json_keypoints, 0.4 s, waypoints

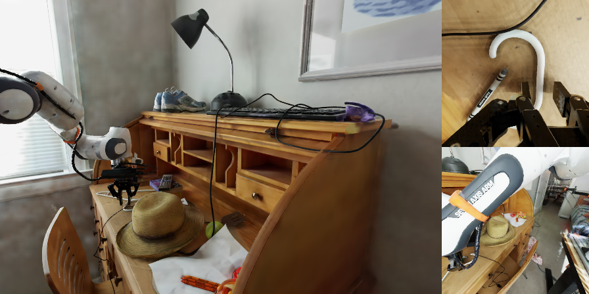R 693 250 17, -1 -1 -100, -74 68 0, 28. Camera 235 -677 451, 77 62 -18, 63 -78 0
{"arm": {"points": [693.6, 251.1, 136.6, 710.5, 233.7, 16.6, 674.9, 266.5, 16.6]}}

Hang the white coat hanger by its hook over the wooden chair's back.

{"arm": {"points": [695.7, 252.2, 133.5, 702.8, 244.7, 13.6, 687.9, 258.5, 13.5]}}
